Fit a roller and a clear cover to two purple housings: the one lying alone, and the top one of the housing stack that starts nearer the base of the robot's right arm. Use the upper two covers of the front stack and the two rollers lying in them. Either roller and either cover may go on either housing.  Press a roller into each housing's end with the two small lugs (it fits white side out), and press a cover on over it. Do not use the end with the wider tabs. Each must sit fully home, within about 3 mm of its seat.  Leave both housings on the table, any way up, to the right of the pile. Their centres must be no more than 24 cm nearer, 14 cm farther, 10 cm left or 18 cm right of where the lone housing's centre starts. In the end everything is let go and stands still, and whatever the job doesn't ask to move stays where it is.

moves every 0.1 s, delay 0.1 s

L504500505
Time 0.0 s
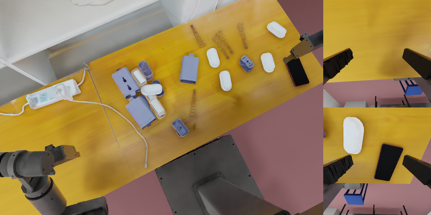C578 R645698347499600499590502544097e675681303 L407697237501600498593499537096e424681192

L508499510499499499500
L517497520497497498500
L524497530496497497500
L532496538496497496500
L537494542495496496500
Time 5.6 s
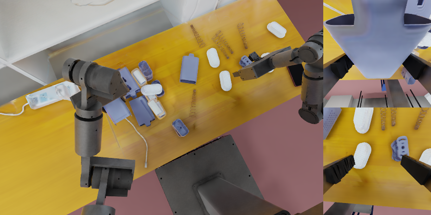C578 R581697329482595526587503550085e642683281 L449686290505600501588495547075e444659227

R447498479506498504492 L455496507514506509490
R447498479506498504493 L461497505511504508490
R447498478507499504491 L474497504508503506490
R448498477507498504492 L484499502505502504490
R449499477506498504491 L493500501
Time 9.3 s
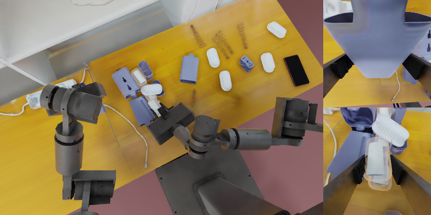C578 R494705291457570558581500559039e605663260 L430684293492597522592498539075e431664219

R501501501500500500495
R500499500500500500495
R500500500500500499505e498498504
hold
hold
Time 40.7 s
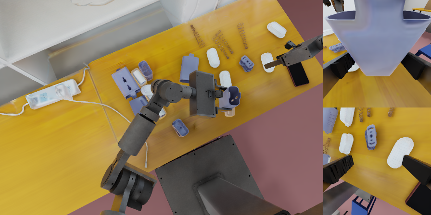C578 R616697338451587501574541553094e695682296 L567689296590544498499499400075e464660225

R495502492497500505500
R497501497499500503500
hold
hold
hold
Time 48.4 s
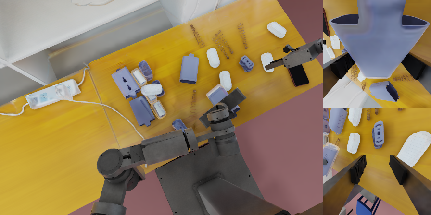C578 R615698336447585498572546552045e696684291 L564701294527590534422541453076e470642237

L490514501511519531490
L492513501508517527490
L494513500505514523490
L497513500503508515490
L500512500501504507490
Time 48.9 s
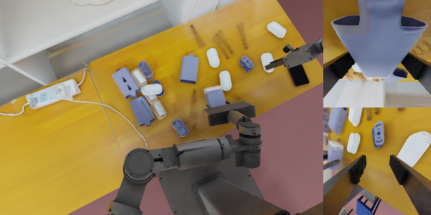C578 R615698336447585498572546552045e696684291 L559709295495590543402503482075e486634237

L499511499500503503490
L500509499
L499505500
hold
hold
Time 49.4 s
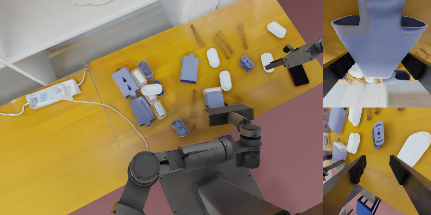C578 R615698336447585498572546552045e696684291 L559713294493590543401500484075e489634235

hold
L501500500500500501519
L500500500500500501519
L500500500500500500510
hold
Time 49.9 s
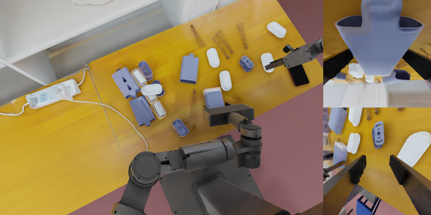C578 R615698336447585498572546552045e696684291 L559713294493590543401500484095e489634236

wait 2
L500492500
L500485500
L501473501
L501462501
L501469501
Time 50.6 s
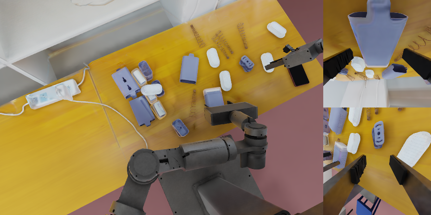C578 R615698336447585498572546552045e696684291 L559701294493590543401499484095e488630237

L500480501
L500491500
hold
hold
hold
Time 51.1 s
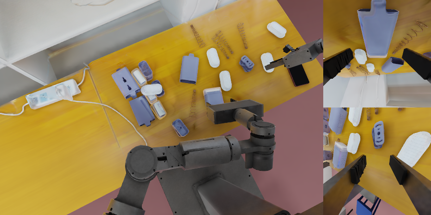C578 R615698336447585498572546552045e696684291 L559696294493590543401500484095e487626239

L499494501500499499500
L499489502501498499500
L496489508502490494500
L494491512503482490500
L490497517504474485500
L488502521505467480500
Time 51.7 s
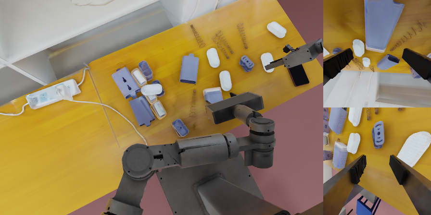C578 R615698336447585498572546552045e696684291 L556691300495589546411517458094e484628240

L485504523504464479500
L485504523504464478500
L485503523504464477500
L485504523503464476500
L486504523503465476500
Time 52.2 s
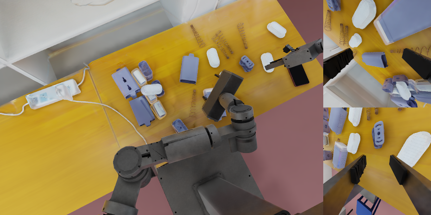C578 R615698336447585498572546552045e696684291 L548693313500586551474550417094e478637238

L485504523503465476500
L485504524502465475500
L486504524502465474500e493509497
L485505523501466474500e493508497
L484506523501466474500
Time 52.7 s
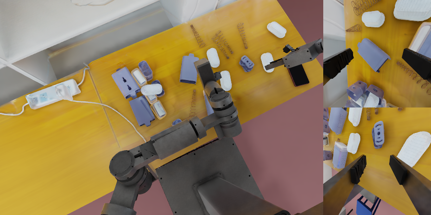C578 R615698336447585498572546552045e696684291 L541694327505582557555545430094e475644235

L485507523501466474500
L486507523500467473500
L488506520500472476500
L490505517500476480500
L493504511499484486500e497498502
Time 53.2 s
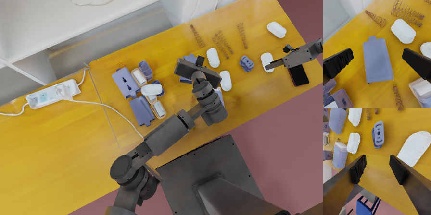C578 R615698336447585498572546552045e696684291 L533697339508578562597507479094e474648232

L496503506499491492500e494497504
L496500504500496497500
hold
hold
hold
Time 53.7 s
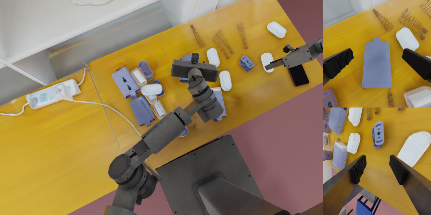C578 R615698336447585498572546552045e696684291 L532698341509578562599500486094e473649232

hold
L499505500
L499510500
L499520499
L498529499
L498529499500499500494
L500525499500499500494
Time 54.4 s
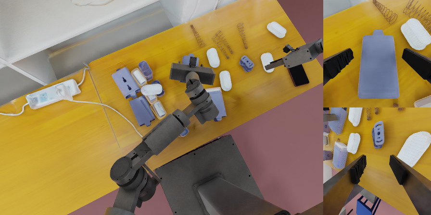C578 R615698336447585498572546552045e696684291 L531709341509578562599500486091e474651230

L501517499e499500500
L500510499e496498502
L498504500500500500460
L500501500500500500460
L500500500500500500460
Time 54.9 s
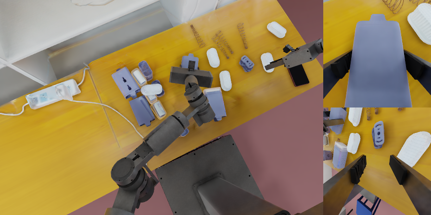C578 R615698336447585498572546552045e696684291 L531714341509578562599500486075e474651230

L500500500500500500460
L500500500500500500460
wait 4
L500494500
L500488500
L500478500500502500490
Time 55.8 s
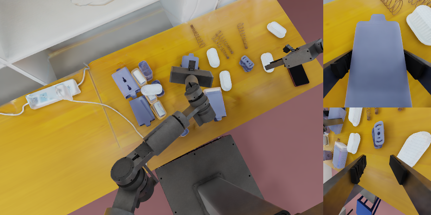C578 R615698336447585498572546552045e696684291 L532712340509578562599500486075e473650231

L500469500
L500477500499510501490
L502488499498518501490
L501498497498525500490
L502504496498532500490e471490510
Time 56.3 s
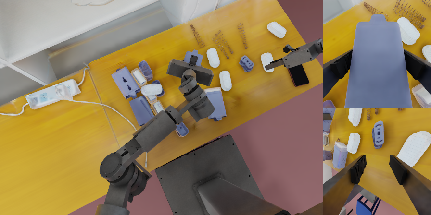C578 R615698336447585498572546552045e696684291 L533703339525580555591500459075e465647234

L500510497500532499490e478489508
L500514497501532498490
L500518497501522499490
L500517500502512499490
L501514499501506499490
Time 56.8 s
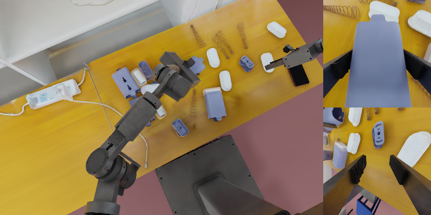C578 R615698336447585498572546552045e696684291 L534711337550579537561499420075e459644237

L500509500
L500505500500501500519
L501501500500501500519
L500499500500500500510
hold
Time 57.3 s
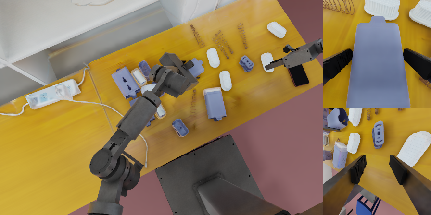C578 R615698336447585498572546552045e696684291 L534713337551578536559499420095e461644237

hold
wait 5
L499494499
L498488498
R494500499500500499500 L486480492497497501500
R489500499501500498500 L475474486495494501500
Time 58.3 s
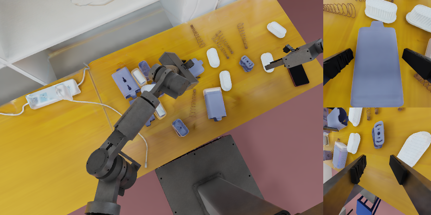C578 R614698336448585498572546552045e693684292 L532708335549580535561497421095e454644237

R475500498502501495500 L464473481495491501500
R464500496502502493500 L457473476494490502500
R453499495503501492500 L455473475493490502500
R446500495503501491500 L455472475494489502500
R444499493504501492500 L454478473494488502500e468508486
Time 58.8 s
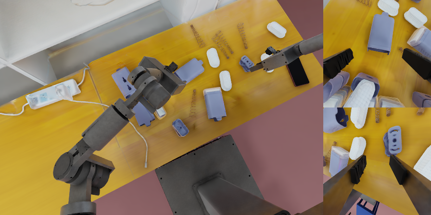C578 R594699334460592504580532551045e673683297 L510693321540585534575491435094e432646233

R444499491504501492500 L453484472494488502500e472511484
R444499489504501492500 L454492470494488501500
R445498487505501493500 L452499469494488502500
R446498485506500495500 L451501468494487503500
R446499483507500496500 L451501468494487502500
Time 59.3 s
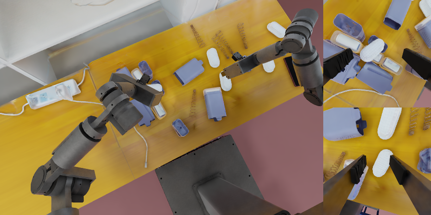C578 R564699328474596514584515552045e643677298 L483689304528591531589488456094e415651223

R447500480507500496500 L452502468494487502500
R448499478507500497500 L452503467495487503500e480514474
R449499475508501499500e461488474 L453504466496487503500e482515471
R450499473509500500500e464489470 L455506466495487502500
R452499470509500502500 L453506466496487503500
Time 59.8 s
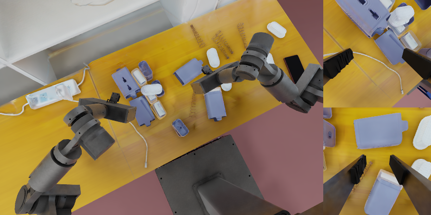C578 R536699316479593529586504552045e621669287 L457690285516595527598489481094e402656208

R453499469509501503500 L453505465496486503500
R454500467509501503500 L454505464496486503500e484510467
R455500466510501504500 L454505464497487503500e486511466
R457500465510501504500 L455505464497487503500
R458499465510501505500 L454505464497487504500
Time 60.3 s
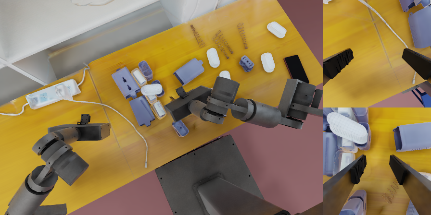C578 R510700299473584547587500549045e607662272 L431693265503597523600495508094e392659191

R465501471509501505500 L459504467498488503500
R473504475507501503500 L464504471498489503500e492506469
R484508484504501502500e489488491 L476503480499493502500e500508480
R492509492e495494500 L488502489499497500500
R497505499 L494501495
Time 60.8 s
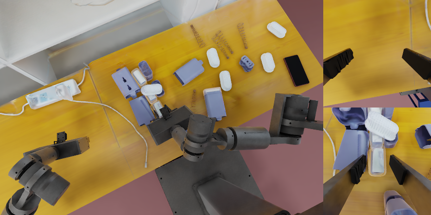C578 R498703289470577556588500548045e599656262 L415694252495598520597500525094e386661177

hold
hold
hold
R500506501
R501511501
R501513501
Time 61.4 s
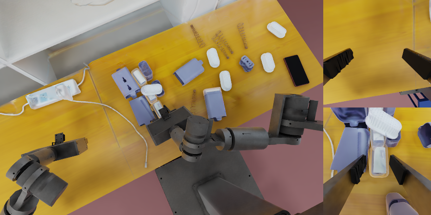C578 R498705289469577556588500548045e599656261 L414694252495598520597500525094e386660177

R500514501
R501511500
R501507500
R500504500501501500495
R500501500501501500495
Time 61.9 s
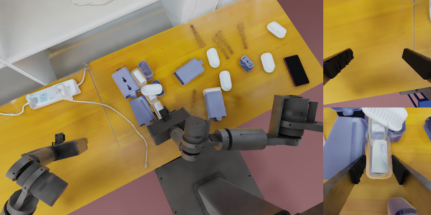C578 R498711289470577557588500547042e600657261 L414694252495598520597500525094e386660177

R500499500500500500491e499499505
R500500500500500500491e500499506
R500500501500500500491
R500500500500500500495
R500500500500500500495
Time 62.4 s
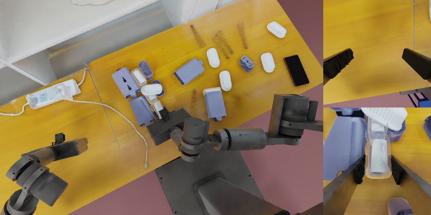C578 R498710289470577557588500547039e599656261 L414694252495598520597500525094e386660177

R500500500500500500495
R500500500500500500505
hold
hold
R500496500
R500492500
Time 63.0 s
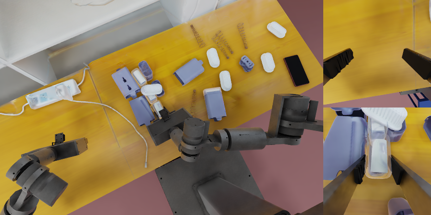C578 R498710289470577557588500547039e600656262 L414694252495598520597500525094e386660177

R501484501
R502476501499501501500
R510479505495506505500
R518484509492509508500
R530490514488516511500
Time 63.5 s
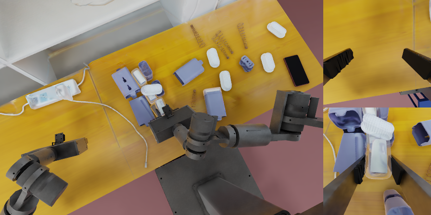C578 R502699291469578554591509540039e603659266 L414694252495598520597500525094e386660177

R540493518484521514500e528526521
R543495519483523514500e531526519
R544495521483525514500
R544494520482525513500
R545495520482525512500
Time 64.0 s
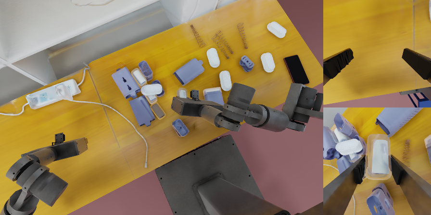C578 R526695301469586541591539488039e617671272 L414694252495598520597500525094e386660177

R544494520483526512500
R545494519482526511500
R545495519482526509500
R544497520482527508500
R543497519482527508500
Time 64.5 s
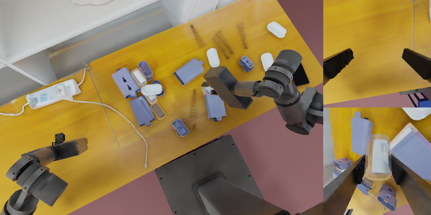C578 R550692311468591526561541432039e627678271 L414694252495598520597500525094e386660177

R544498519482528507500
R544501519482528506500
R544504519482528505500
R543506519483527503500
R542507519483526502500
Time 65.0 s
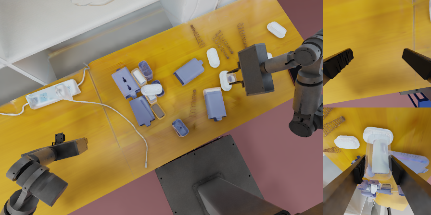C578 R575693321469594510511515402039e632680270 L414694252495598520597500525094e386660177

R531515514488520502500
R520522509492514501500
R511519503495507500500
R504515501
R501508500
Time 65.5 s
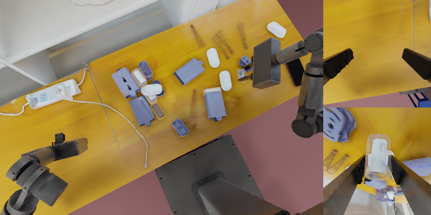C578 R585702326469595504488500401039e635682269 L414694252495598520597500525094e386660177

hold
hold
hold
R502502500500500503500
R503504500501500506500
R507507499501500511500
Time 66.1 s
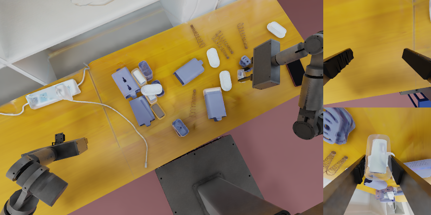C578 R585703326464593505488501401039e638684265 L414694252495598520597500525094e386660177

R509509498501500516500
R510509497502500518500
R509506497502500519500
R508504497501500516500
R507502498501500514500e521505480
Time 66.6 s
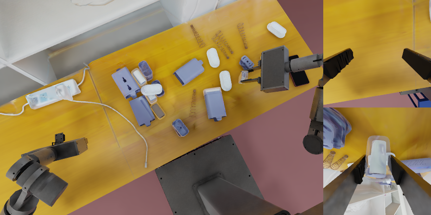C578 R589705325435576508489501401039e649688252 L414694252495598520597500525094e386660177

R506501499501500514500e520504482
R507502498501500513500
R504500498501500513500
R501500499501500513500
R500500500501500510500
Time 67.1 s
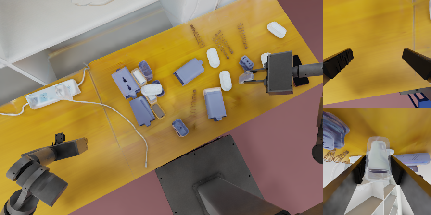C578 R591705325417555510489500401039e656689243 L414694252495598520597500525094e386660177

R500500499501500507500
R500500499500500503500
hold
hold
hold
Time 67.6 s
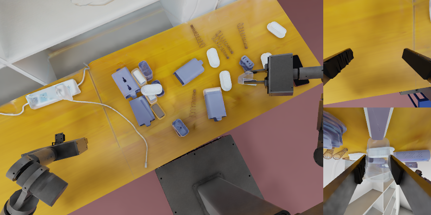C578 R591705325414550510489500401039e656689242 L414694252495598520597500525094e386660177

hold
R500494500
R500487500
R497478504500501496500
R495472508499501493500
R489479516498500485500
R484489522497500477500
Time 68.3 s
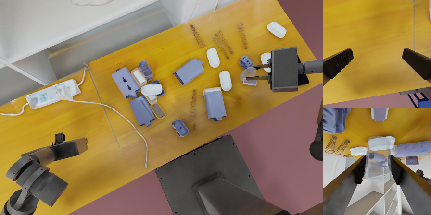C578 R589695328422562508488498401039e651687253 L414694252495598520597500525094e386660177

R483492524498500474500
R483495523497500472500
R485496517497500471500
R488498511497499470500
R493501501496500470500
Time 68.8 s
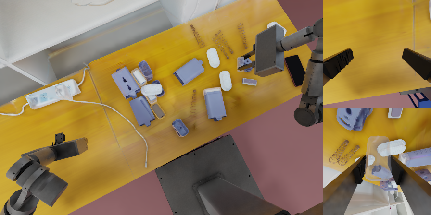C578 R581695337468595502487498401039e635678282 L414694252495598520597500525094e386660177

R496503494497500470500
R500507484497499471500
R505509477497500472500
R509509470497500472500
R511509465497500473500
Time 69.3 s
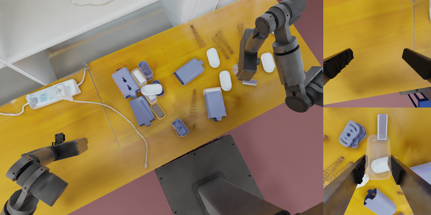C578 R584699326525597495485498401039e621667290 L414694252495598520597500525094e386660177

R512509462497500474500
R514509459497500475500
R512512463497500479500
R511515468498499483500
R507521481499499490500e494501481
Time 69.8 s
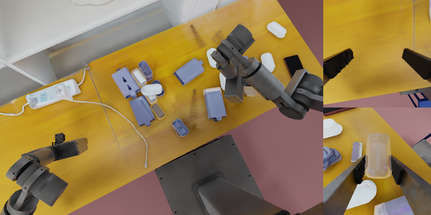C578 R591706306564576490485500401039e613664283 L414694252495598520597500525094e386660177

R502527492499500495500e496501486
R501519494
R501510498
R500505499500500500524
R500501499500500500524
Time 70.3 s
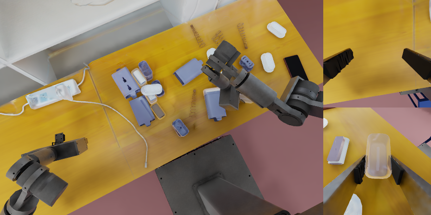C578 R592715304568573490485500401056e612665278 L414694252495598520597500525094e386660177

R500500500500500500507
hold
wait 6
R499494500
R499487500
R491477505497498506500
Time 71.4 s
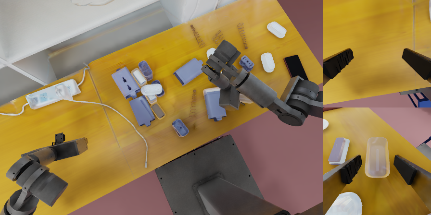C578 R592712304568573490485500401062e611664280 L414694252495598520597500525094e386660177

R483469509494496510500
R473475515491494516500
R463482520489491522500
R460488522490490523508
R459494522490490524508
